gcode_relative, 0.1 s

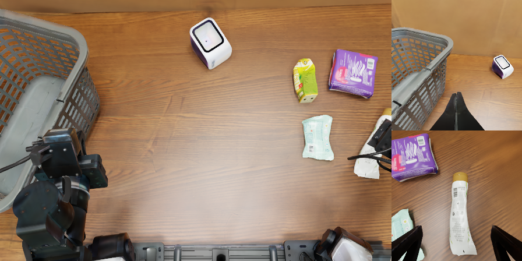R 256 -408 165, 55 -34 -77, -52 -85 0, 76. L 209 270 343, 95 9 -31, 9 -100 0, 0. Camera 19 47 907, 34 2 -94, -1 -100 -3

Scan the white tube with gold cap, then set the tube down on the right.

T1 G91 G1 X0.2 Y0.0 Z-0.7 A0.0 B0.0 C0.0 S76.4
